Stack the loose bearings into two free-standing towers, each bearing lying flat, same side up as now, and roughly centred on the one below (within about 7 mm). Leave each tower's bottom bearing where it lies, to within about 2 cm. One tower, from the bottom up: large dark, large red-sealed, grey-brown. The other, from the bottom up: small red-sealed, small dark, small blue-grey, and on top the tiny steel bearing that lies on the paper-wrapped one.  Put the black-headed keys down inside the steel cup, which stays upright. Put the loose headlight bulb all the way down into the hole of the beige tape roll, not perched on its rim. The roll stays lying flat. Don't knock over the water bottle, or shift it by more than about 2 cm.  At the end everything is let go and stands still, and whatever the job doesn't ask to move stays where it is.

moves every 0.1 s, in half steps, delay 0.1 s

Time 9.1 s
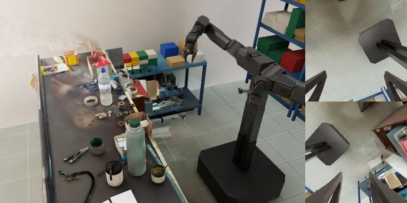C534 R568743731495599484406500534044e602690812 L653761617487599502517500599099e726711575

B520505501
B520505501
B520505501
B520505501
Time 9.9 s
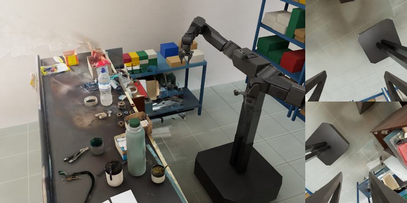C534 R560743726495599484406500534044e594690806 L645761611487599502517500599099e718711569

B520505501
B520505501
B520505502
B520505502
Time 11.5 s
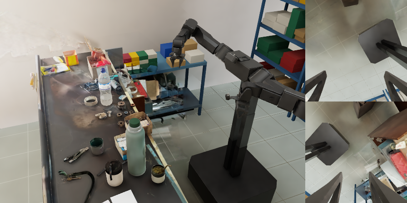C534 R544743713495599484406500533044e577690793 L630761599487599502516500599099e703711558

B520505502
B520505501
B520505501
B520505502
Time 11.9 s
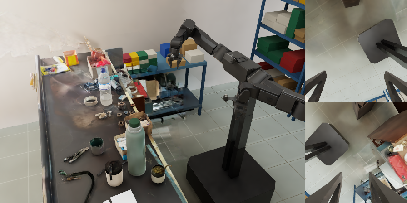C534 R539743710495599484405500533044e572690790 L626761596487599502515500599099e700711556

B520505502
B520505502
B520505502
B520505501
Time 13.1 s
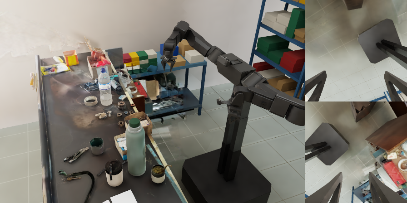C534 R528743700495599484405500532044e560690781 L615761587487599502515500599099e689711547

B520505502
B520505502
B520505502
B520505501
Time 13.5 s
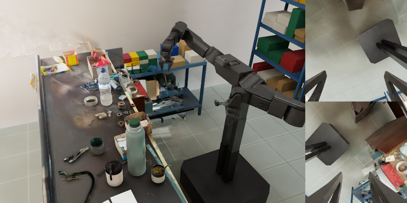C534 R524743697495599484405500532044e556690778 L612761585487599502514500599099e686711545

B520505501
B520505502
B520505502
B520505502
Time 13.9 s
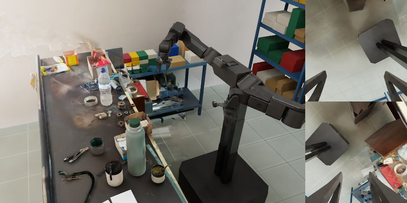C534 R519743693495599484405500531044e551690775 L607761581487599502514500599099e682711542

B520505501
B520505501
B520505501
B520505502
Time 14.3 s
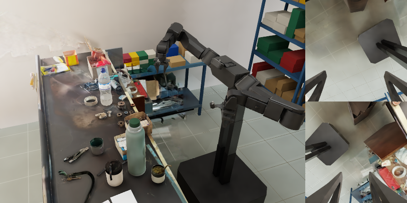C534 R516743691495599484405500531044e548690772 L604761579487599502514500599099e679711539

B520505502
B520505502
B520505502
B520505502
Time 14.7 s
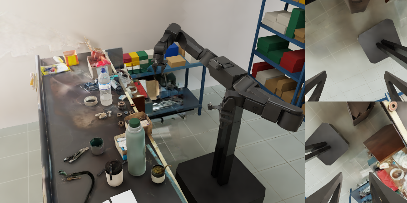C534 R511743687495599484405500531044e543690768 L600761575487599502513500599099e675711536

B520505501
B520505501
B520506501
B520506502
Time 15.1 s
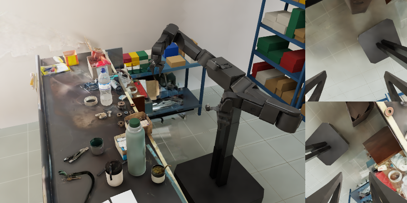C534 R508743684495599484405500531044e539690766 L597761573487599502513500599099e671711534

B520506502
B520505502
B520505502
B520505502
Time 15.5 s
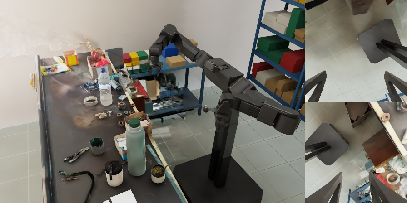C534 R504743680495599484405500530044e534690762 L593761569487599502513500599099e668711530

B520505501
B520505501
B520505502
B520505502
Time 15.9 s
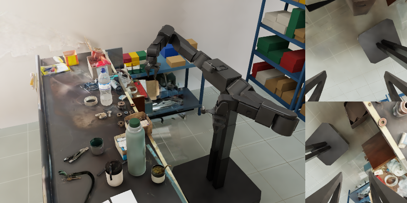C534 R500743677495599484405500530044e531690759 L589761567487599502513500599099e664711528

B520505502
B520505501
B520505501
B520505501
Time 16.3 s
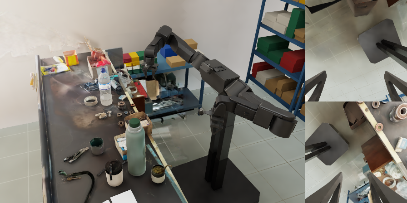C534 R496743674495599484405500530044e527690756 L586761563487599502512500599099e661711525

B520505502
B520505502
B520505502
B520505502
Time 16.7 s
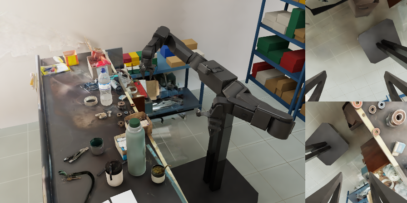C534 R492743670495599484404500529044e522690752 L582761560487599502512500599099e657711522

B520505502
B520505501
B520505501
B520505501
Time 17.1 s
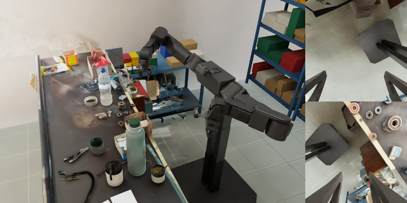C534 R488743667495599484404500529044e518690749 L578761557487599502512500599099e653711519

B520505502
B520505502
B520505502
B520505502
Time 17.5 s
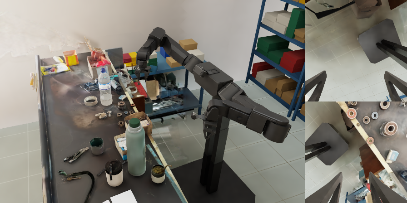C534 R484743664495599484404500529044e513690746 L574761554487599502511500599099e650711516

B520505502
B520506501
B520506501
B520506502
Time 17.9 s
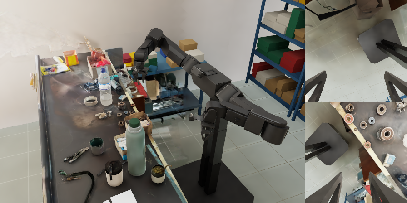C534 R480743660495599484404500529044e509690742 L571761551487599502511500599099e646711513

B520505502
B520505502
B520505502
B520505501
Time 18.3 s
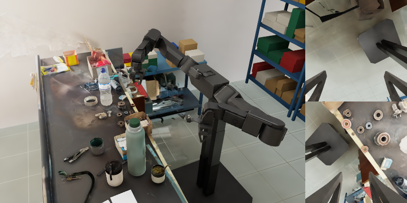C534 R477743657496599484404500528044e506690739 L568761548487599502511500599099e643711510

B520505501
B520505502
B520505502
B520505502
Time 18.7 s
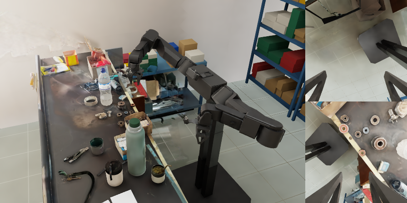C534 R472743653496599484404500528044e501690736 L564761544487599502511500599099e639711507

B520505501
B520505501
B520505501
B520505502
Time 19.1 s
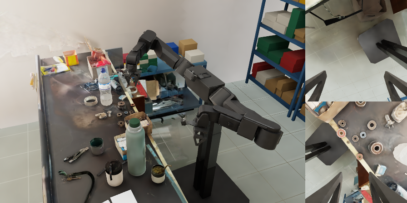C534 R469743650496599483404500528044e498690733 L561761542487599501510500599099e636711505

B515504502
B510503501
B506502500
hold
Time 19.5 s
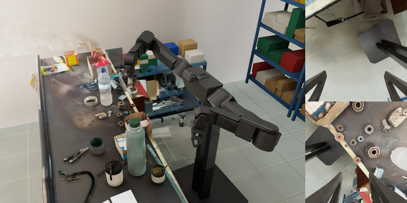C534 R465743647496599483404500528044e494690730 L557761539487599501510500599099e633711502

hold
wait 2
R502516496503506499496
R502534492504512497500
R510558485510514494500
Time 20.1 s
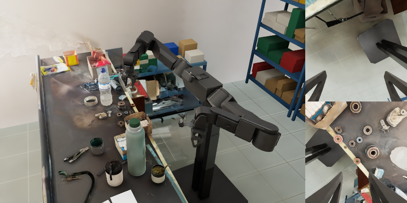C534 R464744646495598483405501532042e493690728 L557761538487599501510500599099e633711502

R510574483512518493500
R512578479515516492500e455516454
R513578482515518492500e453526455
R514560480508514493500
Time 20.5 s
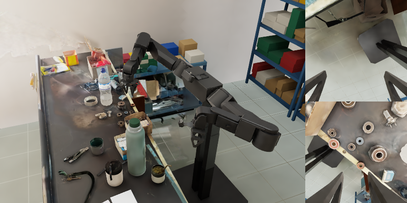C534 R464758643497600491412502548041e487690721 L557761538487599501510500599099e633711502

R511548481506510496500
R507548481506514496500
R511552485509512495500
R511534492506504496500e477522478
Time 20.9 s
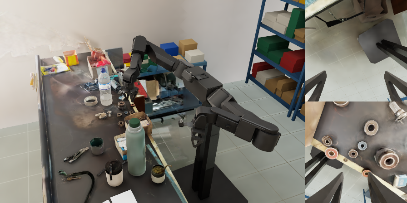C534 R465767640498600495418501557041e481693714 L557761538487599501510500599099e633711502

R509526495504502495500e482526487
R506526492502506496500
R506522492503506499500
R504518491503504499500
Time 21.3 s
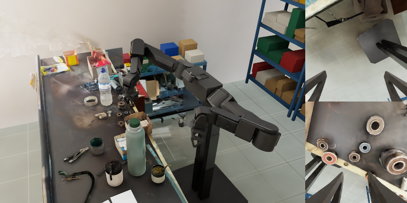C534 R465774639500600499421500562041e477697710 L557761538487599501510500599099e633711502

R506516492
R506514496
R504514497
R504514497
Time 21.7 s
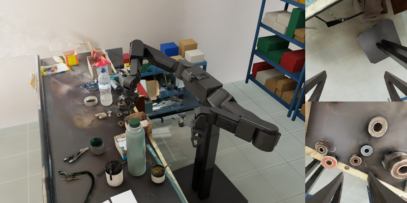C534 R466776638500600500422500563041e475698708 L557761538487599501510500599099e633711502

R504518497e490520497
R503514499e492520498
R505508498
hold
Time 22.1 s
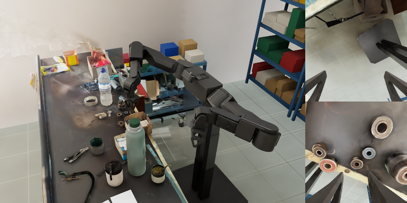C534 R466779638500600500422500563041e474701708 L557761538487599501510500599099e633711502

hold
hold
hold
hold
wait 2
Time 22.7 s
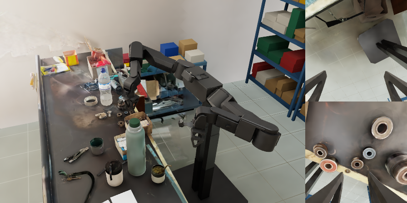C534 R466779638500600500422500563041e474701708 L557761538487599501510500599099e633711502

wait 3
R496512503
R495522506
R496528509
R496518509
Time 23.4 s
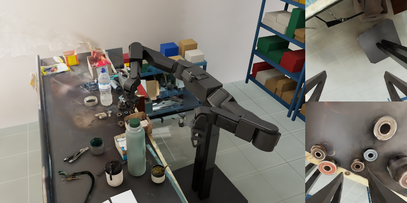C534 R466782637500600500421500562041e474702707 L557761538487599501510500599099e633711502

R496518509
R495516506e496520505
R497520507e494522504
R498518504
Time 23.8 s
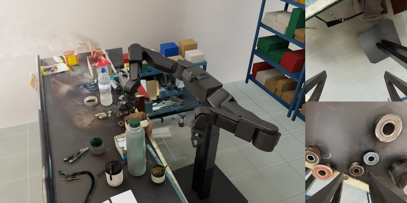C534 R467785638500600501421500561041e473705707 L557761538487599501510500599099e633711502

R492510503
R492508503
R492506503
R492502503
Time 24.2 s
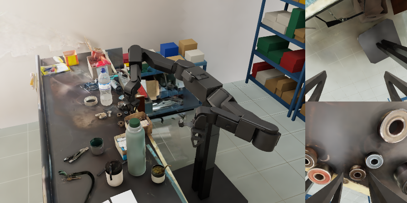C534 R467788638501600500421501561041e472707707 L557761538487599501510500599099e633711502

R492500503
R494500504
R492500503
R495498502
R496498503
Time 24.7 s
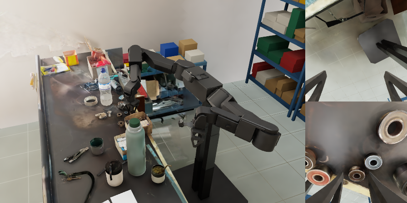C534 R466788638501600500421500562041e472707707 L557761538487599501510500599099e633711502

hold
hold
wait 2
R500498500502502501475
R500498500502502501475
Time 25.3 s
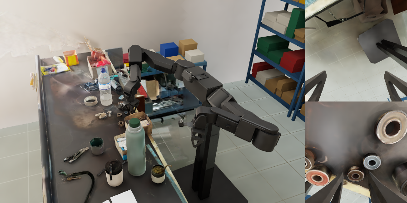C534 R466788639500600500422500563035e472707708 L557761538487599501510500599099e633711502

R501498498500498500487
R503498499500500500490
R500498500500500500490
R503498499501500498490
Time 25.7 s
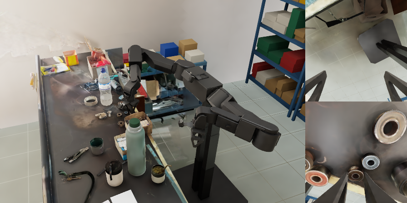C534 R466788639500600500422500563026e472707708 L557761538487599501510500599099e633711502

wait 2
R500488500
R500478500
R499472517
R500468533
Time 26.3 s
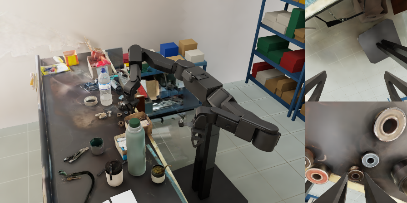C534 R466787639501600501422500563026e472707708 L557761538487599501510500599099e633711502

R501470554
R504474557
R502478541
R502482532
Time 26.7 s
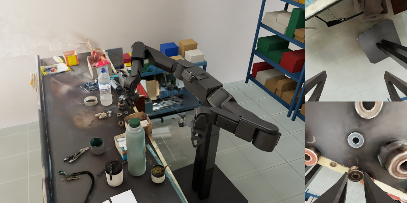C534 R466782649501600501423501564026e478705718 L557761538487599501510500599099e633711502

R502482528
R502484528
R502486523
R503488512
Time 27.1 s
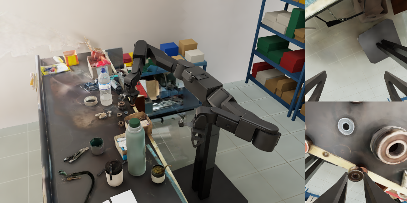C534 R466780654501600501423501564026e482705724 L557761538487599501510500599099e633711502

R502488510
R501488512
R501488516
R501488516
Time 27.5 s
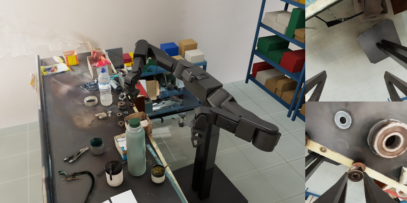C534 R467780656501600501423501563026e484705727 L557761538487599501510500599099e633711502

R501488512
R501490507
R501492503
R502492501
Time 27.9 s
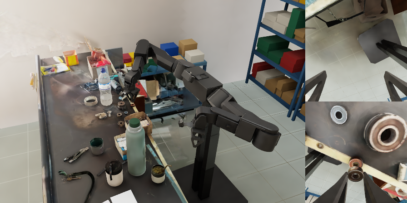C534 R467779658501600501423501564026e485705729 L557761538487599501510500599099e633711502

R500492500
R500492500
R500494500
R500496500
hold
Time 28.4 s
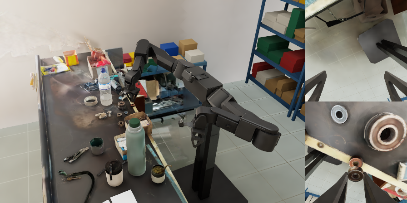C534 R467778658501600500423500563026e486705729 L557761538487599501510500599099e633711502

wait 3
R502508501
R503518504
R505524504
R508524506
R509522504
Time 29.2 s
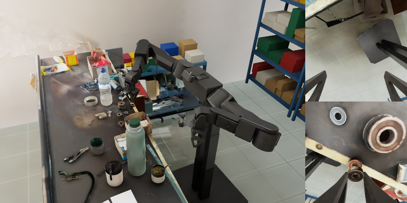C534 R466780658499600500422500563026e486706729 L557761538487599501510500599099e633711502

R505522503
R505526503e494520499
R505526503e491522500
R506518501
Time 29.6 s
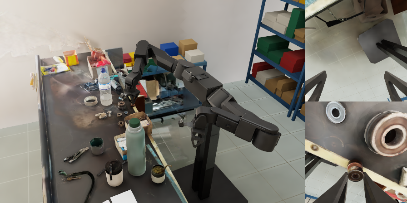C534 R467783659500600500422500563026e485707729 L557761538487599501510500599099e633711502

R500508500
R500504500
R502506501
R500504500
R502504501
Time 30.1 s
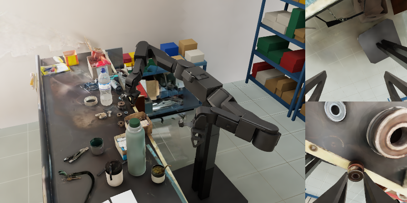C534 R467784659500600501422500563026e484709729 L557761538487599501510500599099e633711502

hold
hold
hold
hold
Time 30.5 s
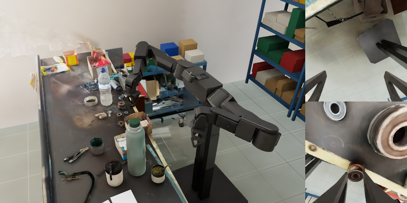C534 R468785659501600501422500563026e484709729 L557761538487599501510500599099e633711502

hold
R500500500500500500514
R500500500500500500513
R500498500500500500510
hold
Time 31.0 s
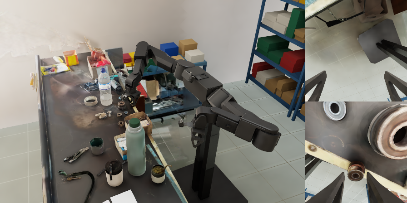C534 R468785659501600501422500563037e484709729 L557761538487599501510500599099e633711502

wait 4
R500476500
R500454500
R491446487
R485452475
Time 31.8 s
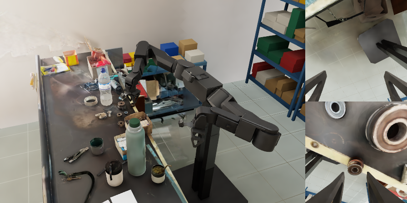C534 R468781659501600501423500563037e485708729 L557761538487599501510500599099e633711502

R480474455
R468484433
R473490445
R478498454
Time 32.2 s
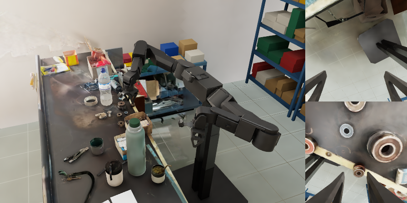C534 R464776651500600500422500563037e481705723 L557761538487599501510500599099e633711502

R480502457e476478449
R480500453e476476444
R484496473
R485494480
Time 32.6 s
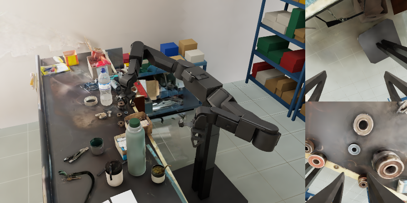C534 R461777643501600500422501563037e476703714 L557761538487599501510500599099e633711502

R487498481
R489498477
R492500479
R493502483
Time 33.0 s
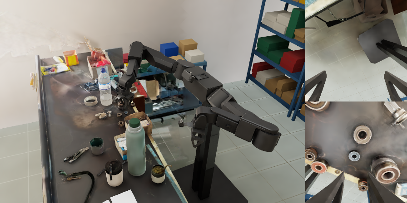C534 R458776639500600500422500563037e475702710 L557761538487599501510500599099e633711502

R497508488
R500512491e496494485
R503516495
R502512501
